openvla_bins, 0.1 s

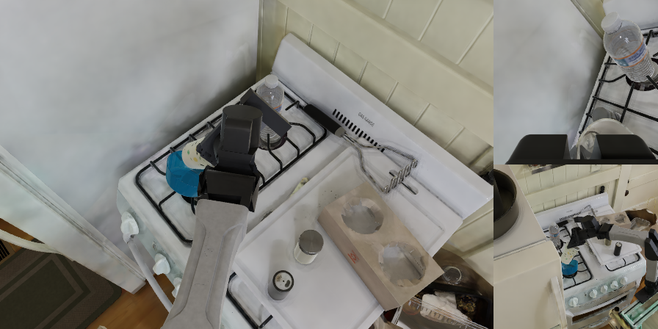R -76 -48 718, -18 -50 85, 71 53 46, 3. Camera 815, 1 -47 -88

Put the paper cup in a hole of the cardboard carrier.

137 126 115 122 140 129 3
